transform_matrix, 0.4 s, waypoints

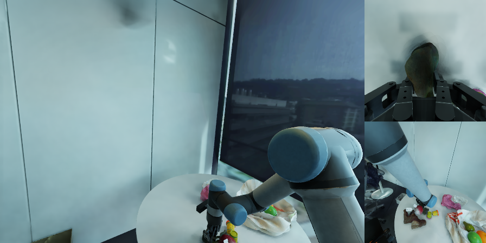R 543 157 37, 0 0 -100, 42 -91 0, 26. Camera -4 537 707, 94 -31 -14, -31 -95 7
matrix: 0.906 0.422 -0.005 0.543 0.422 -0.906 -0.002 0.157 -0.005 0.000 -1.000 0.037; gripper: 0.026

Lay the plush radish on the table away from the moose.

matrix: 0.948 0.317 0.014 0.581 0.317 -0.948 -0.028 0.161 0.004 0.031 -1.000 0.111; gripper: 0.000
